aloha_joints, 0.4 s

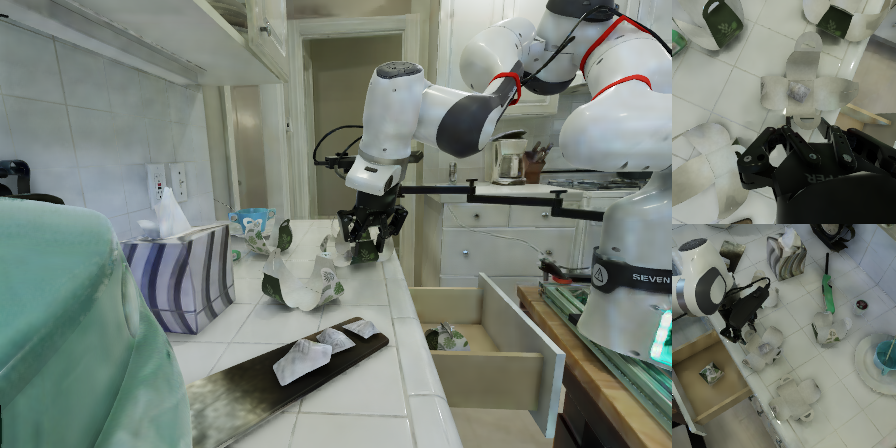R joints -103 52 98 -149 -85 110 -64, 439 -102 255, 15 -35 -92, -91 -42 1, 52. Camera 428 550 450, 11 -97 -21, -99 -11 -2
[-1.793, 0.902, 1.703, -2.596, -1.491, 1.911, -1.122, 0.59]

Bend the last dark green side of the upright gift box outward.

[-1.685, 0.750, 1.689, -2.659, -1.651, 1.874, -0.866, 0.43]
